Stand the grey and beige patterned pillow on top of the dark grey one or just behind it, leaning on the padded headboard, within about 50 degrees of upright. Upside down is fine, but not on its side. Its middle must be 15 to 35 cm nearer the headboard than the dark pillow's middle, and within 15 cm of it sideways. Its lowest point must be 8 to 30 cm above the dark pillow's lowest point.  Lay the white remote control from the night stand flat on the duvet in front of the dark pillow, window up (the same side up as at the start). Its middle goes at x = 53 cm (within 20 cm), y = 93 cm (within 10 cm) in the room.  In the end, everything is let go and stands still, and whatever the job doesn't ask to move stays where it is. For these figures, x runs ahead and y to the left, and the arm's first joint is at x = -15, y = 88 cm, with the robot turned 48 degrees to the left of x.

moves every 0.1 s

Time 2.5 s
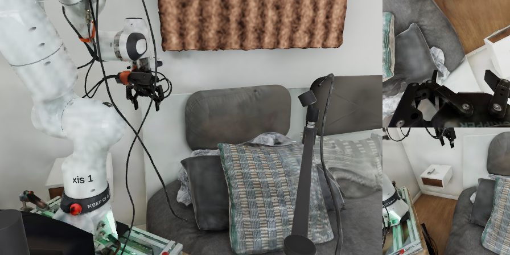C519 R455578516506599515404502526089e421473399

R507506499494496498500
R513511498488492495500
R522517500481488493500
R526520500477484492500
R530523499474483491500
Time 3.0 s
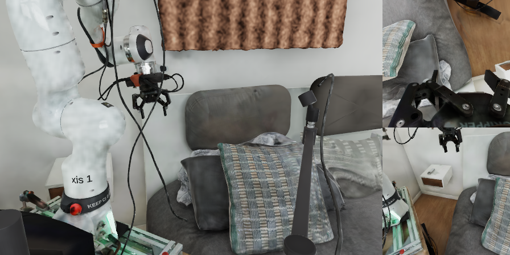C519 R462586514515599492401515506089e426472413

R530523500473482490500
R529523500473482491500
R529523500473482491500
R530524500473481492500
R528524500473481492500
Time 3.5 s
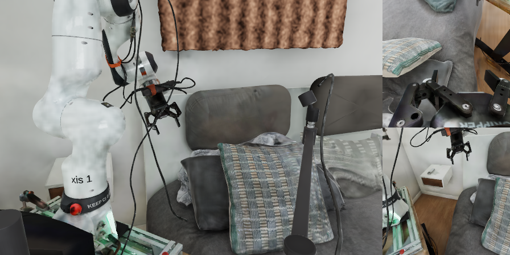C519 R479601513544577453413523456089e439480446

R527523500474481492500
R528523500474481491500
R527524501474481491500
R527524501473481492500
R527522502474480492500
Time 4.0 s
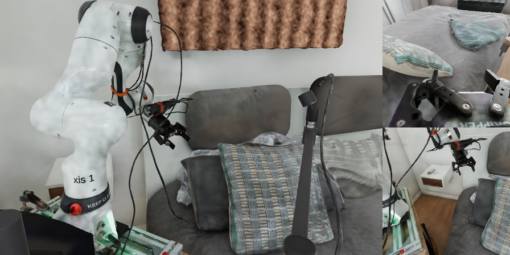C519 R493614512573540445439503421089e443496470

R526521502475479492500
R525522502476478491500
R525522502476478491500
R525521502476477491500
R524519503477477491500
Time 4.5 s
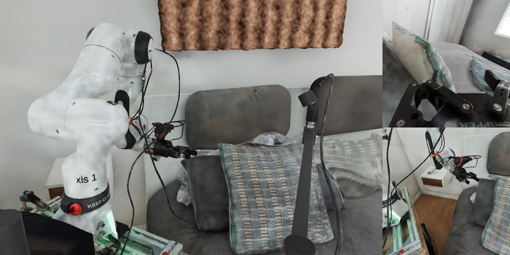C519 R506625513595505470473470409089e441513483

R523518504479475491500
R523517505480474491500
R522515505482472491500
R521513506483472492500
R519509507486472493500
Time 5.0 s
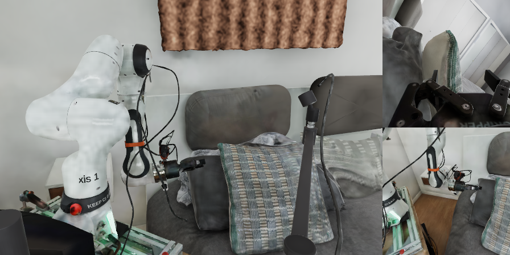C519 R517633516597486521509440420089e439524489

R518506509489472493500
R510503505494483496500
R503501501499495499500
R497498505
R498499502
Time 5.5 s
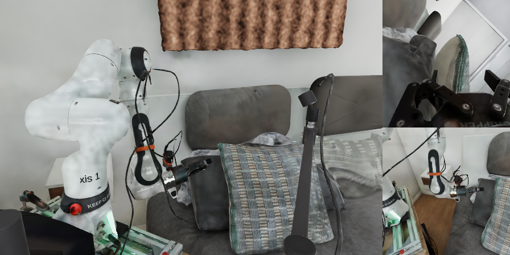C519 R520634518590483541521434428089e437528491

hold
hold
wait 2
R514497506
R527494512
R525495512
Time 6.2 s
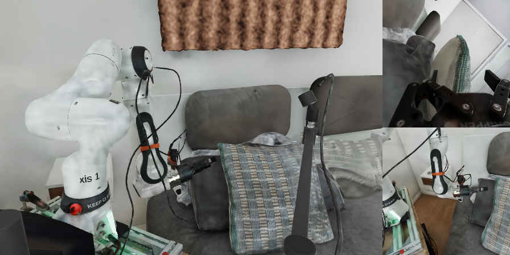C519 R527633520590483540520435427089e439528490

R523495511
R522494513
R519496511
R517498508
R513497507
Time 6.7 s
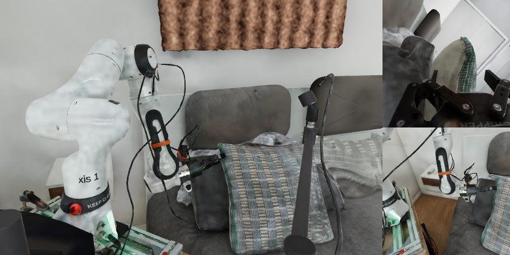C519 R536631525590483541520434427089e443527489

R511497507
R512499506
R510499505
R512498506
R508500504
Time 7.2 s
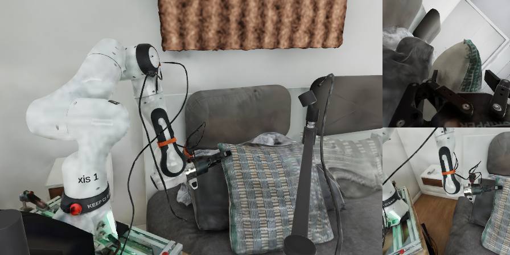C519 R542630528590483540520435427089e445527489

R505500503
R505500503
R507499504
R507499504
R508499504
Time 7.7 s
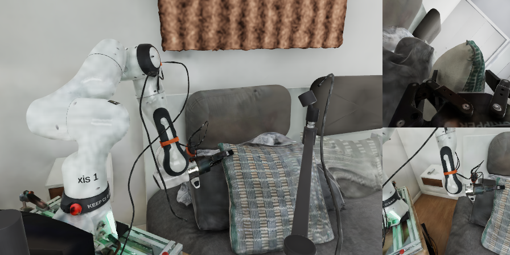C519 R545629529590483541521435427089e446527489

R507499503
R505500502
hold
hold
hold
R501500500500500500460
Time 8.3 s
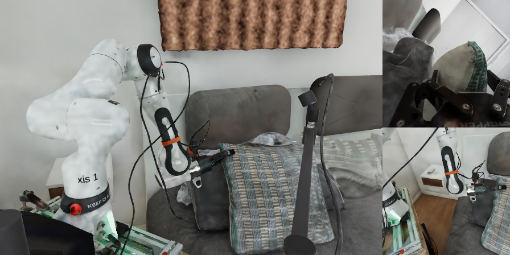C519 R546629530590483541521434427089e447528489

R501500500500500500460
R501500500500500500460
R500499500500500500460
R500499500500500500460
R500499500500500500460
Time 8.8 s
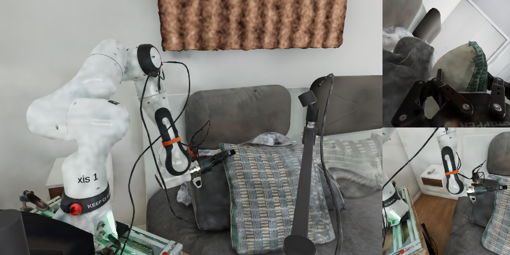C519 R546629530590483541521434428075e447527489

R500499500500500500460
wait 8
R500497497501500500490
R500495493502500500490
R501491488504500501490
R501490487504499501490
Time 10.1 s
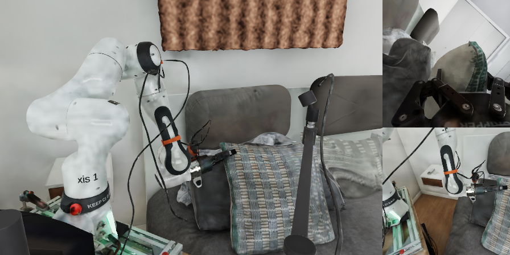C519 R547627526590483540521437425075e447525488

R503486482506500501490
R504484478508500501490
R506479471511501502490
R508476468512502502490
R510474468513503503490
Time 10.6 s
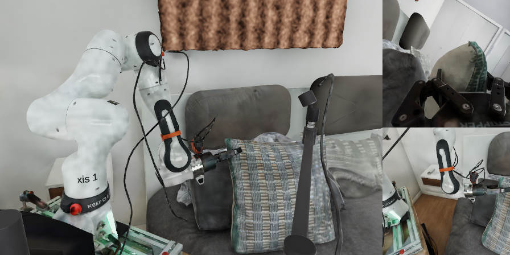C519 R550618514591480536522451416075e449518484

R512474470513503503490
R514474472513505504490
R515474475513505505490
R517474480512507506490
R517474482511507506490
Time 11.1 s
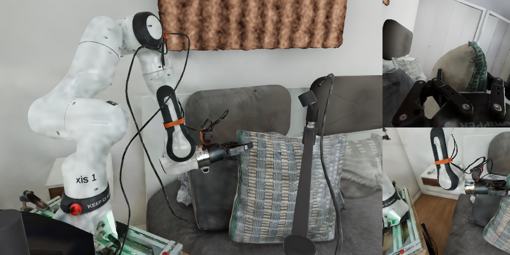C519 R558604500596481522517474405075e452504475

R519474487510508506490
R520474489510509507490
R522474494509510508490
R523474498508510508490
R524475502506510508490
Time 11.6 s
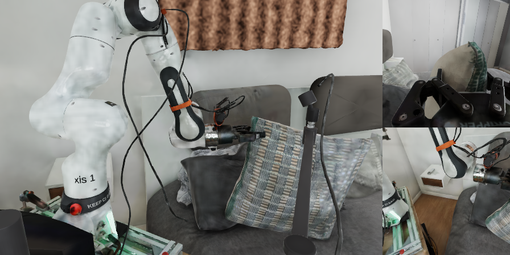C519 R570589495600494501501493400075e453490459

R524475505505510509490
R525475508505510510490
R526475508505510510490
R526477508504510510490
R526478509503509511490
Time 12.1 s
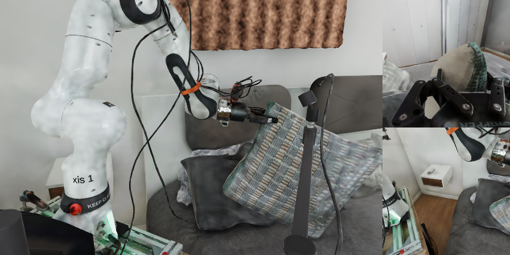C519 R583577498598513483483499401074e455486452

R526479507503508513490
R525480505504507513490
R522483501504504513490
R519485501504501513490
R516482499504500513490
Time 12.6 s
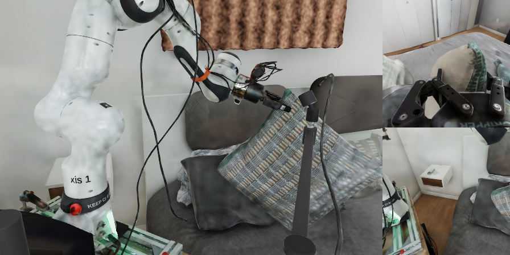C519 R593569498591535477475500403074e458485448

R514477499504500513490
R510472503502500507490
R509470505
R505466510
R503462514
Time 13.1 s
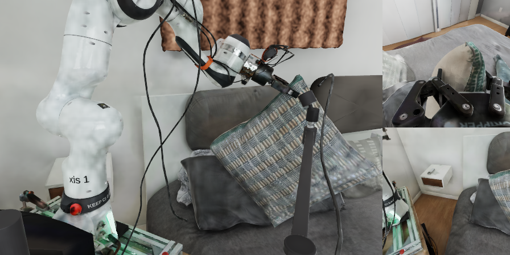C519 R598553499586546478475500403074e458483443

R500454521500496500490
R497454524501493500490
R495453526502491500490
R494453528501490500490
R494454531501490500490
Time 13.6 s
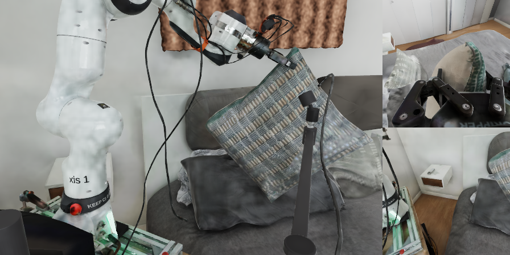C519 R596532510588546489488500401073e454480439

R493456532501490501490
R493456533501490501490
R493457534501489500490
R492458536502489500490
R492460537502490500490
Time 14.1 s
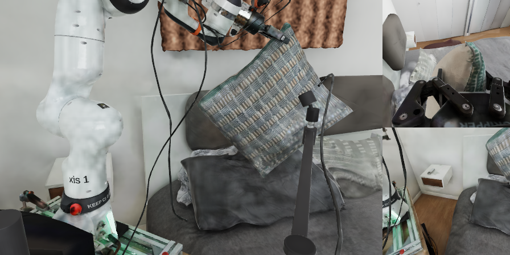C519 R590509528588547508509502400073e453479438

R491461540501491500490
R492464543501492500490
R494472539501493501490
R494477534501495500490
R495480531501495500490
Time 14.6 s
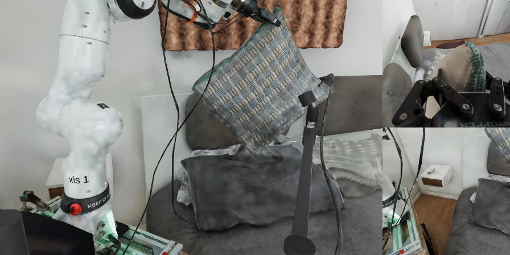C519 R585495546585548520521503402073e455482444

R494482534501496500490
R494483536501496500490
R495487531
R495490528
R496492524501499499490
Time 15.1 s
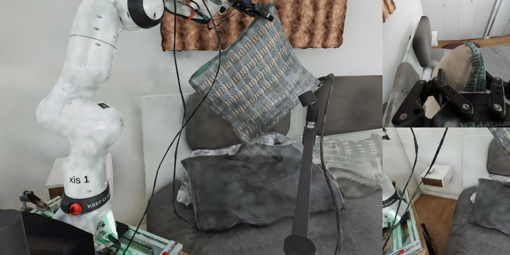C519 R581490561584548523525503403073e458488452

R496492523
R499494514
R499495510501499500490
R498495512
R497496514
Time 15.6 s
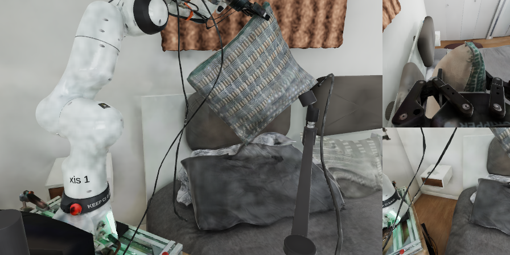C519 R579489567584548525526504404073e459491457

R499496512
R499496508
R499496508
R499497509
R498497511
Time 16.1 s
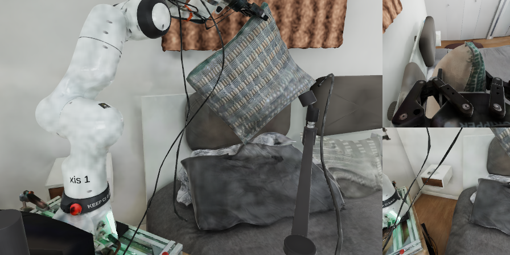C519 R578489571584548525526504404073e461494460

R499496508
R500495505
R500496503
R500497503
R500497503
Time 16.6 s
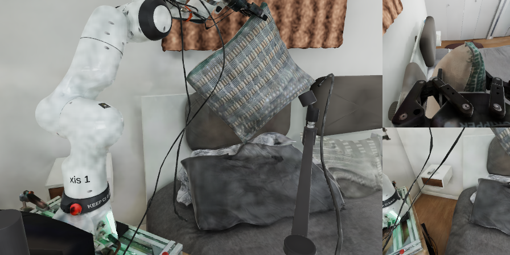C519 R578489572584548525526504404073e461495461

R500497503
R501497502
hold
hold
hold
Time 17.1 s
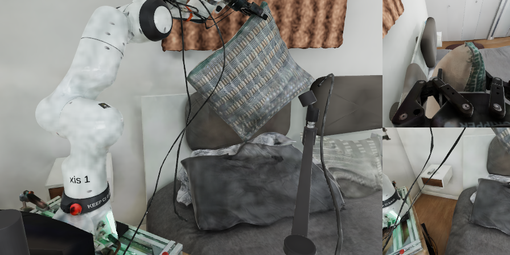C519 R578488572584548525527504404073e461495461

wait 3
R499503498
R499505497
R498506496
R498504495
R498505495
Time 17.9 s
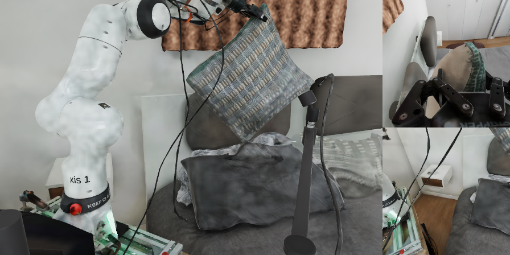C519 R578491571584548526527505404073e460493460

R498505496
R498505496
R498505496
R498504496
R499504497
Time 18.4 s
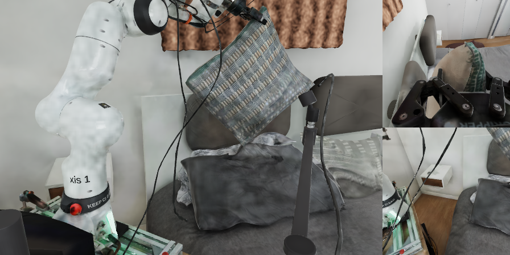C519 R577493570584548526527505404073e459491458

R499505497
R499506498
R499506498
R499505498
R499505498
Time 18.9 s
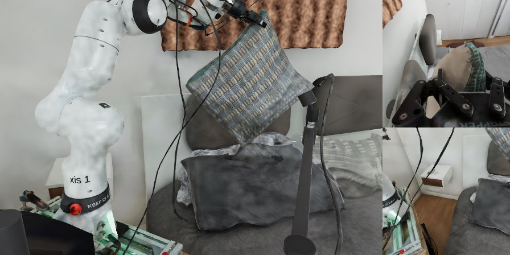C519 R577496570584548526527505404073e458491457

R499505498
R499505498
R499505498
R499505498
R499505499
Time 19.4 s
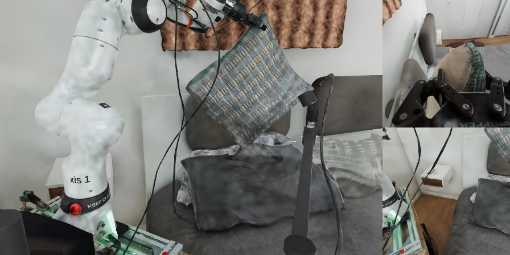C519 R577499570584548526527505404073e458490456

R499505499
R500505498
R500505498
R499503498
R499503498
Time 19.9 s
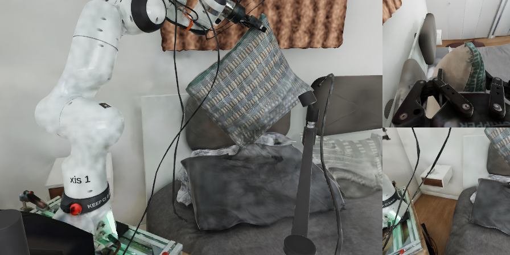C519 R577500570584548526527505404073e458490456

R499503498
R499503498
R499503498
R499503498
R499503499
R499502500
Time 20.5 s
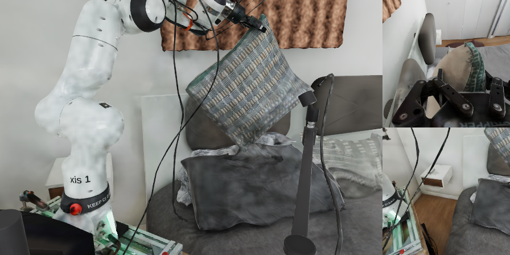C519 R577501569584548526527505404073e457490456

hold
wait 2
R497501503499500499490
R493501506498500498490
R489501511498500497490
R487500514498500496490
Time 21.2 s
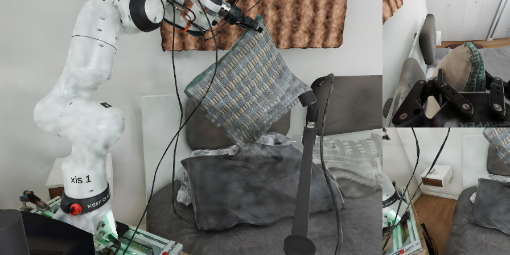C519 R573501572585546525527501404073e456490457

R484501519497500494490
R481501522496500493490
R479502524496500493490
R479502524496500492490
R488500515498500495490
